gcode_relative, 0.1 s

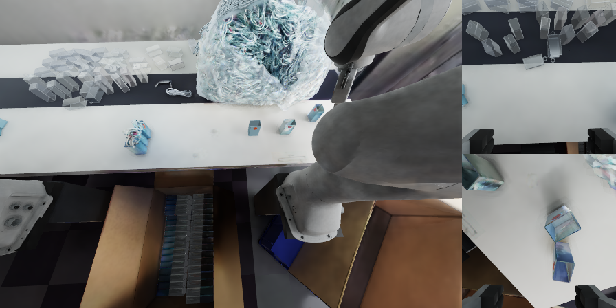R 285 -609 152, -30 -22 -93, 81 -57 -12, 58. L 327 467 326, 0 -1 -100, -2 -100 1, 78. Camera -76 -224 523, 41 -1 -91, -4 -100 0

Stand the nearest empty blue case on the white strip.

T1 G91 G1 X1.6 Y-7.6 Z-8.0 A0.1 B-0.9 C-0.7 S60.1
